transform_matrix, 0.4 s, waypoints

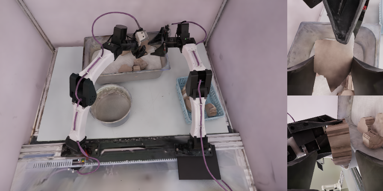R 520 -82 246, 15 97 -19, 6 -20 -98, 83. L 532 -42 232, 40 -84 -36, -91 -33 -24, 63. Camera -158 -29 966, 46 -1 -89, -1 -100 1
right matrix: 0.988 0.056 0.145 0.520 -0.132 -0.198 0.971 -0.082 0.083 -0.979 -0.188 0.246; gripper: 0.083
left matrix: -0.081 -0.914 0.398 0.532 -0.426 -0.329 -0.843 -0.042 0.901 -0.237 -0.362 0.232; gripper: 0.063

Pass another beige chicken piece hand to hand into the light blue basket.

right matrix: 0.991 0.017 0.131 0.530 -0.125 -0.186 0.975 -0.048 0.041 -0.982 -0.182 0.226
left matrix: -0.074 -0.915 0.398 0.532 -0.428 -0.331 -0.841 -0.042 0.901 -0.232 -0.367 0.231; gripper: 0.052
